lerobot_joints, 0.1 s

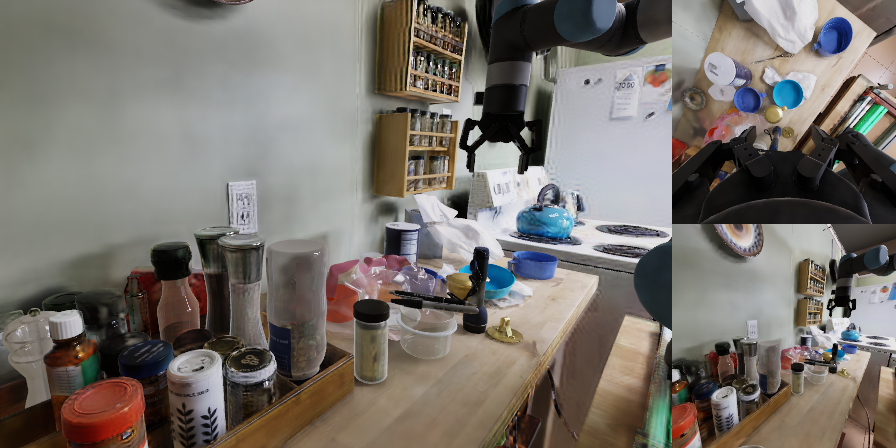R joints -201 -111 116 -96 -90 36, 367 1 284, 2 0 -100, -85 -53 -2, 85. Camera 91 744 320, 68 -71 -20, -72 -69 1
{"j1.pos": -201.5, "j2.pos": -111.3, "j3.pos": 115.9, "j4.pos": -95.6, "j5.pos": -89.5, "j6.pos": 36.4, "grip.pos": 100}

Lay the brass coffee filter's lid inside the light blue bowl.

{"j1.pos": -199.5, "j2.pos": -108.0, "j3.pos": 119.8, "j4.pos": -102.3, "j5.pos": -89.6, "j6.pos": 49.9, "grip.pos": 100}
